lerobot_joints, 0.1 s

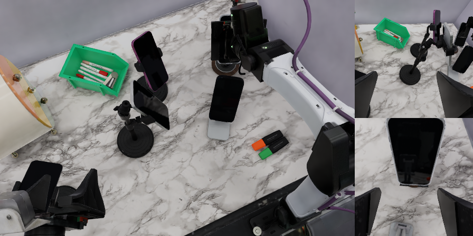R joints -3 103 83 -23 14 11, 478 -358 157, 69 -27 -68, -35 -94 1, 90. L joints -43 48 55 -14 -21 -18, 264 129 340, 92 -37 -13, -32 -91 26, 90. Camera 121 -16 853, 30 -15 -94, -41 -91 1
{"right_j1.pos": -2.7, "right_j2.pos": 102.7, "right_j3.pos": 82.7, "right_j4.pos": -23.2, "right_j5.pos": 13.8, "right_j6.pos": 11.4, "right_grip.pos": 100, "left_j1.pos": -43.5, "left_j2.pos": 48.4, "left_j3.pos": 55.3, "left_j4.pos": -14.3, "left_j5.pos": -21.4, "left_j6.pos": -18.0, "left_grip.pos": 100}

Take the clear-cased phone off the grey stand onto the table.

{"right_j1.pos": -3.5, "right_j2.pos": 104.9, "right_j3.pos": 87.0, "right_j4.pos": -22.6, "right_j5.pos": 15.4, "right_j6.pos": 10.7, "right_grip.pos": 100, "left_j1.pos": -43.5, "left_j2.pos": 48.4, "left_j3.pos": 55.3, "left_j4.pos": -14.3, "left_j5.pos": -21.4, "left_j6.pos": -18.0, "left_grip.pos": 100}
